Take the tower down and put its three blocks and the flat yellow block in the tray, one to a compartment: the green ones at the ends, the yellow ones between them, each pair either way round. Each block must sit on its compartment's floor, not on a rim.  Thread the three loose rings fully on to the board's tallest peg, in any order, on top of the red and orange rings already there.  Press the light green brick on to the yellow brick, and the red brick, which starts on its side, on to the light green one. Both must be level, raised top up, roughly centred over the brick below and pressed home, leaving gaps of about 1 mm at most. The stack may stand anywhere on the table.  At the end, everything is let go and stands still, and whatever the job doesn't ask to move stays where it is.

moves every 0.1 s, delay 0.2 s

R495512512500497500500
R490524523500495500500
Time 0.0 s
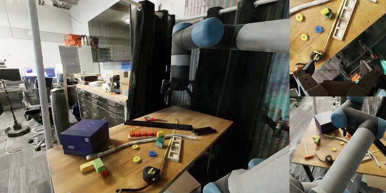C513 R533543384499600498600501500085

R483542538500487500500
R480550544500482499500
R478556549500476499471
R479556549501475499471
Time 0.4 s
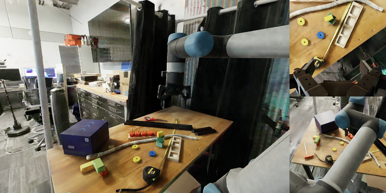C513 R528554396498600499599502513085

R481552544500478499473
R483547539500481499488
R488534526499490499500
R492524518500495499500
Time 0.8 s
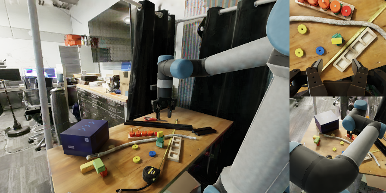C513 R521572413500600500592500540057

R497510505499501499500
R500502499500502500500
R501498496
R501499497
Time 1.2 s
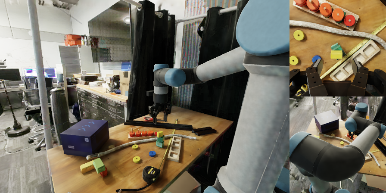C513 R520577418500600500590500543057

R500501498
R501501499
R501501499
R501501499
R500501498
hold
R500516498
R499530498499499500500
R499540498
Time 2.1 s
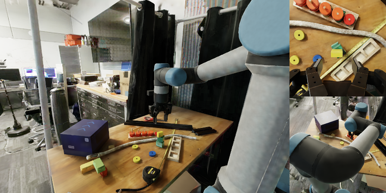C513 R520578417500600501591500542057

R499539499
R500528499
R500516500
R500508500
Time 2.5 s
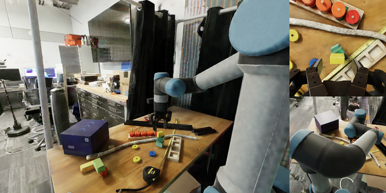C513 R520591417500600500590500543057

R500509500
R500508499
R500505499
R500503499
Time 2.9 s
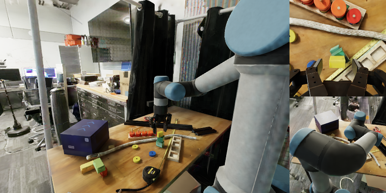C513 R520593417500600500590500543057

R500502500
R500502500
hold
hold
hold
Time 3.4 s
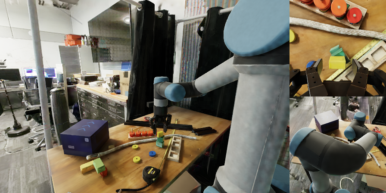C513 R520594417500600500590500543057

R500500500500500500460
R500499500500500500460
R500495500500500500460
R501491500500500500460
R506483500500505500472
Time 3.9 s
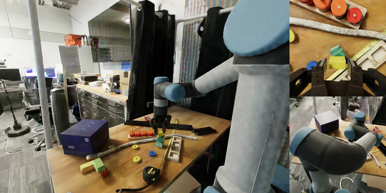C513 R520594417500600499590500543029

R512478501501511500471
R531484502501529500471
R547494503501543500490
R553511503501552500490
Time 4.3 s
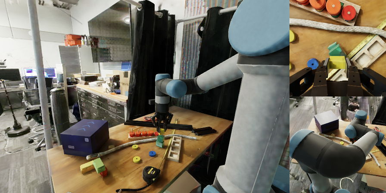C513 R524589416500600499595500530029

R549522503501551500490
R535527502501538500490
R525524501500526500490
R507512500500506500490
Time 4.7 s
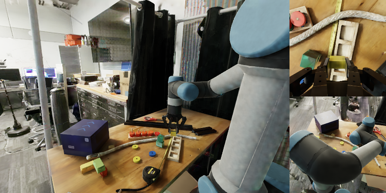C513 R542596417500600500595500468029

R498504500500496500490
R495498500500493500490
R498499501
R500498501
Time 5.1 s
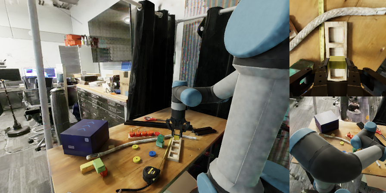C513 R543599417500600499594500466029

R500498502
R500498501
R500498502
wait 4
R500512501
R500525501500499501490
R500530500
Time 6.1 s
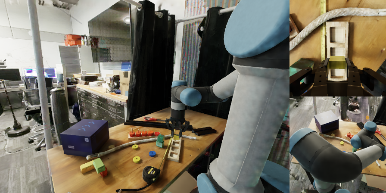C513 R543599417500600500594500466029

R500526499
R500514498
R501505498
R501500498
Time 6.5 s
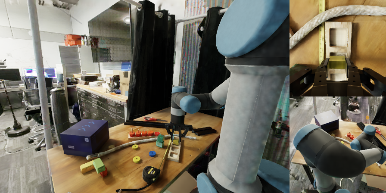C513 R543608418499600500594501467029

hold
hold
hold
R500498499500500499514
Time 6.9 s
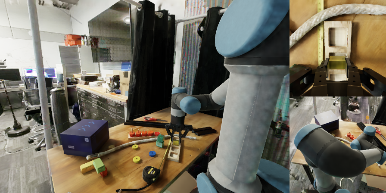C513 R543608417499600499594501467029

R500495499500500499514
R498481499500501500514
R496469500500503500509
R484453501500507500500
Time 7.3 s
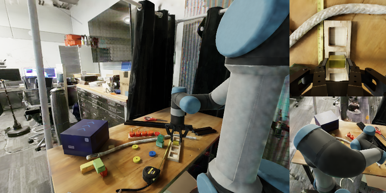C513 R543606417500600499594500467043

R474445501501511499500
R455454500501513500500
R444469500501514499500
R450491499500510500500
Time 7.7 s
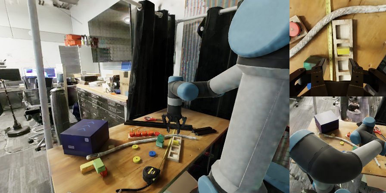C513 R535589417500600500590500456043

R465501500500505500500
R488507500
R498504501500498500500
R504501500
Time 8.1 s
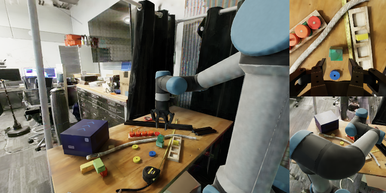C513 R520587417500600500585500448043

hold
hold
hold
hold
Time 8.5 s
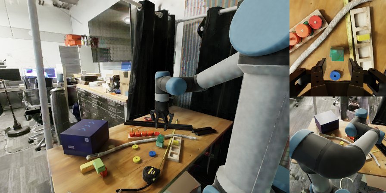C513 R521587418500600500586500449043

R500516500
R500530500
R500536500
R500530500
R500519500
R500512499
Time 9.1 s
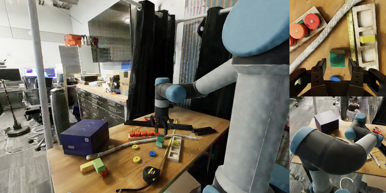C513 R521597418500600500586500449043

R501505499
R501504499
R500502500
R500502500
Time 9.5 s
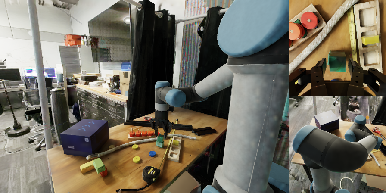C513 R521600418500600500586500449043

R500502500
hold
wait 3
R500499500500499500460
R500498500500499500460
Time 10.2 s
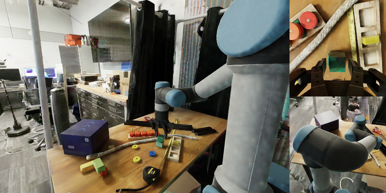C513 R521601418500600500586500449043

R500495500500499500460
R500491501501500500473
R506487504501499500473
R512485506501498500473
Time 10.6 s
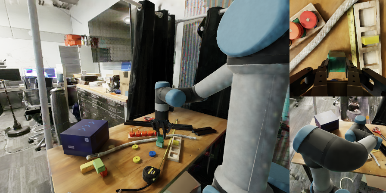C513 R521600417500600499587499450027

R531491515500494500490
R545497522500491500490
R557503528500488500490
R557505527501487501490
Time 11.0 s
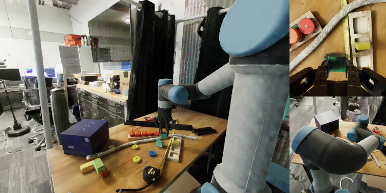C513 R531597422500600499590499456027

R542505519501491501490
R527503512500495500490
R508500503
R501500500500501500490
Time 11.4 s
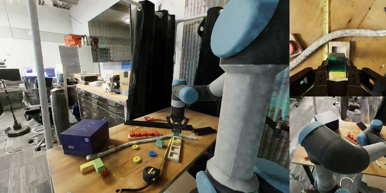C513 R547599429500600499594500467027

R496499499
R498499500
hold
hold
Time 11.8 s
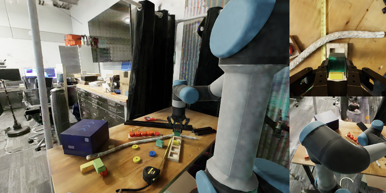C513 R547600429500600499594500466027

hold
R500511500
R500523500
R500529499
R500525499
R500513499
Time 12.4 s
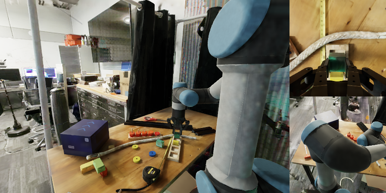C513 R547605429500600500594500466027

R500504499
hold
hold
hold
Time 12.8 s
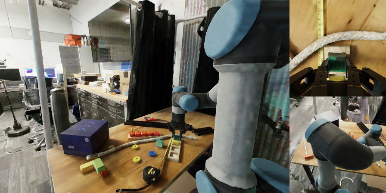C513 R547609429500600499594500466027

hold
R500496501500500500514
R500492501500500500514
R496481499500494500514
R492473497500488500508
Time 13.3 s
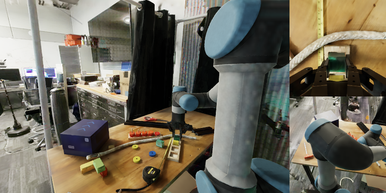C513 R547608429500600499594500466032

R477470490501468500500
R466475485501452500500
R460484481501441500500
R463492483500441500500
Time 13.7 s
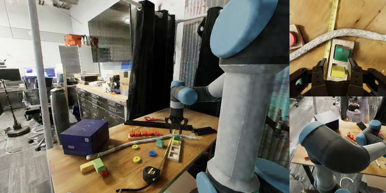C513 R540599425500600499600500500041

R464496484500445500500
R464496484500448500500
R467497485501459500500
R471498486500467500500
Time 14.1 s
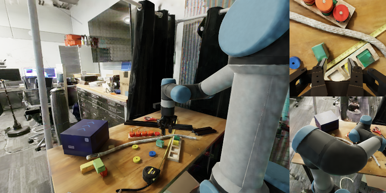C513 R527596419500600500576500565041

R484500493500488500500
R495501499500503500500
R502501502500509500500
R502501501500504500500
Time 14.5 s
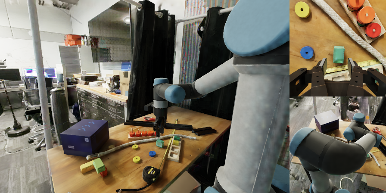C513 R519596416500600500559500581041

hold
hold
hold
hold
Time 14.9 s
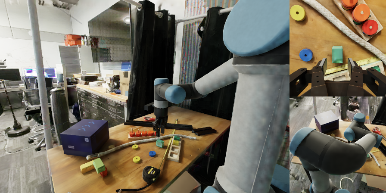C513 R520596417500600500561500579041

R500517500
R500532500500499500500
R500536499
R500527499
R500517499
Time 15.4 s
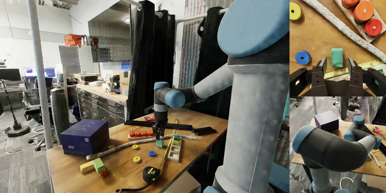C513 R520604417500600501561500580041

R500512499
R500506499
R500504499
R500503499
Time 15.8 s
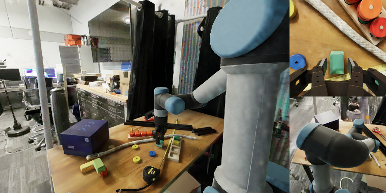C513 R520608417500600501561500580041

R500502499
R500502499
R501502499
hold
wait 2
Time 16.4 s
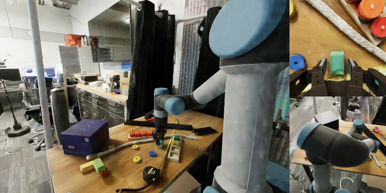C513 R520609417500600500561500580041

hold
R500499500500500500460
R500498500500500500460
R500494499500501500461
R500490500500501500476
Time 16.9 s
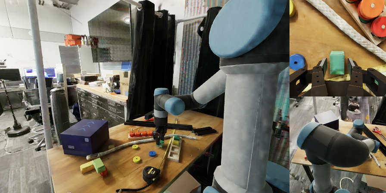C513 R520609416500600500561500580024

R503481495502508500477
R505475492503514501477
R513476479508536502477
R519483470511552503490
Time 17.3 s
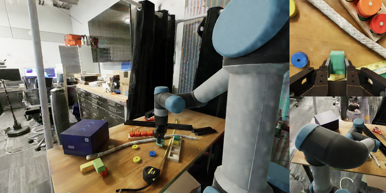C513 R521604414500600501567499574023

R521490467513559504490
R519493471512554504490
R518496473511550503490
R518496472510549503490
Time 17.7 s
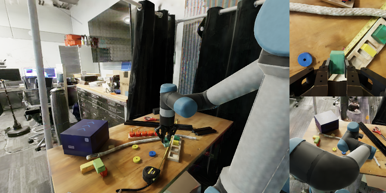C513 R528600404501599515599496517023

R517497474509540503490
R516497475507532502490
R509498487503511501490
R502498496500497500490
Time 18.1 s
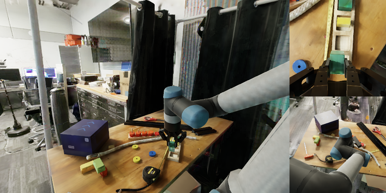C513 R534600394509597523593500463023

R499499502499491500490
R499499501500497500490
hold
hold
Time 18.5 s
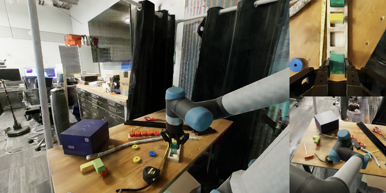C513 R534600392508597523594500466023

hold
hold
R500507501501500499490
R500516501502499499490
R500518500
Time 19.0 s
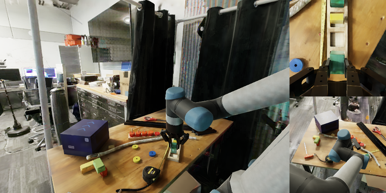C513 R534600393508597523594500466023

R500514499
R500507498
R500505497499500500490
R499502497496500501490
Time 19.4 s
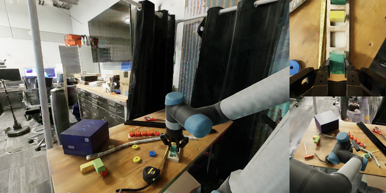C513 R534605393509596525594500467023

R499501497494500502490
R500501500488500504490
R501501503484500505490
R501502505484501506490
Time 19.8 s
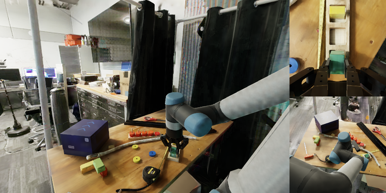C513 R534606392507598518594500467023

R501503505486500505490
R500504504493500503490
R500504503
R500503501501500499490
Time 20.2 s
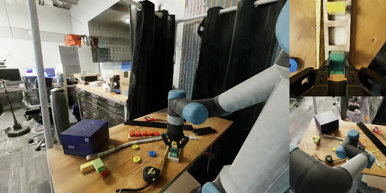C513 R535607393500600499594500467023

R500502500501500499490
hold
hold
hold
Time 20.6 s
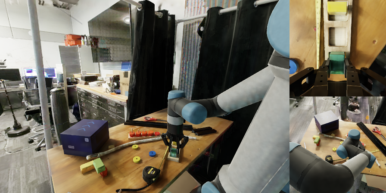C513 R534608393501600501594500467023

hold
R500500500500500500514
R500499500500500500514
R500492500500500500514
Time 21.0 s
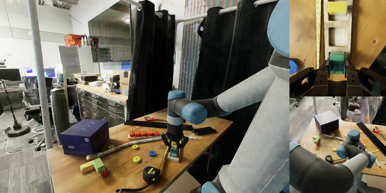C513 R534608393501600501594500467023

R500485500500500500508
R500464499
R500448499
R497431508502501501500
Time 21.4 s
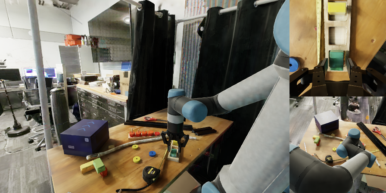C513 R535603393501600500594499467037

R493427517502501502500
R486426528503503506500
R481428533503504510500
R478429536504506513510
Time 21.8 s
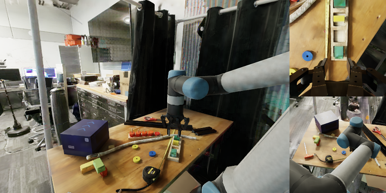C513 R532578397499600502594502465037

R478429536503507515510
R478429536503507516510
R479430536504507516500
R481429536505506516500
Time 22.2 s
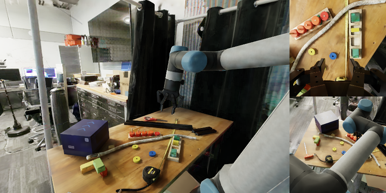C513 R525552411481598507589520458047

R483428536505506517500
R485427535505505517500
R486427533506505517500
R489426532507504516500
